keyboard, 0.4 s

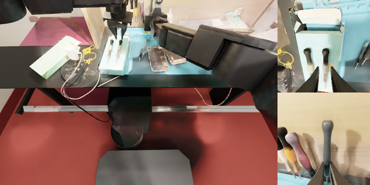R 56 340 639, -20 15 97, 98 7 19, 10. L -85 334 469, -11 99 1, 99 11 -8, 21. Base. Camera 419, -1 86 50, 100 1 0

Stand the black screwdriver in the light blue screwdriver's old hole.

R> a1 f2 s1 x10 L> d1 f1 s2
